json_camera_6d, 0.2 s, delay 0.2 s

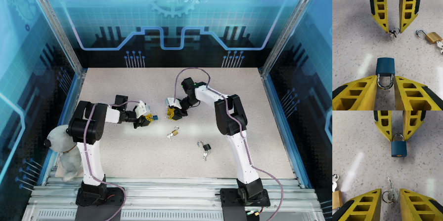R 20 29 1065, -72 55 43, -26 -79 56, 19. L -83 43 1063, 83 10 54, 25 80 -54, 20. Camera 938, -1 -55 -83
{"right": {"position": [0.020, 0.029, 1.065], "rotation": [-0.648, -0.287, -0.706, -0.262, -0.786, 0.560], "gripper": 0.019}, "left": {"position": [-0.083, 0.043, 1.063], "rotation": [0.490, -0.586, -0.646, 0.255, 0.804, -0.537], "gripper": 0.020}}

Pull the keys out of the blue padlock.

{"right": {"position": [0.007, 0.040, 1.082], "rotation": [-0.672, -0.271, -0.689, -0.248, -0.795, 0.554], "gripper": 0.016}, "left": {"position": [-0.098, 0.066, 1.072], "rotation": [0.483, -0.600, -0.638, 0.245, 0.792, -0.560], "gripper": 0.000}}
